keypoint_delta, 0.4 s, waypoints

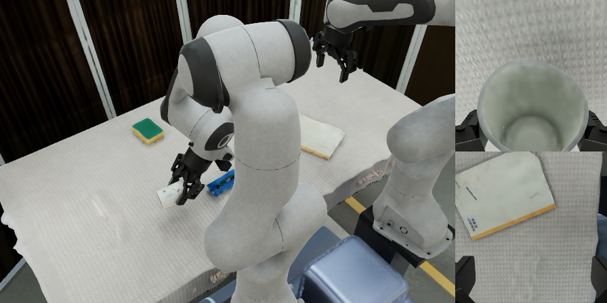R 295 767 1094, 0 100 -1, 57 -1 -82, 85. L -141 1005 849, -50 83 -24, 43 0 -90, 58. Camera 1081, 0 70 71, 100 0 0

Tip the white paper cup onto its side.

L500496497500501507505501499
